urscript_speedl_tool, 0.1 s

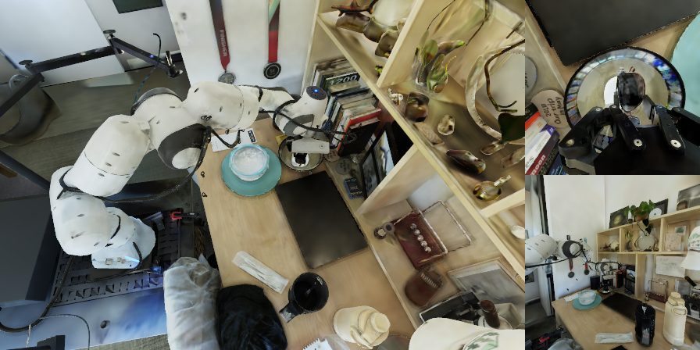R 166 887 622, -1 100 0, -100 -1 3, 43. Camera 954, 0 86 50, 100 0 0

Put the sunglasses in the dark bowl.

speedl(in_tool([-0.004, -0.001, 0.008, 0.00, 0.00, 0.00]), a=5)
rq_move(247)
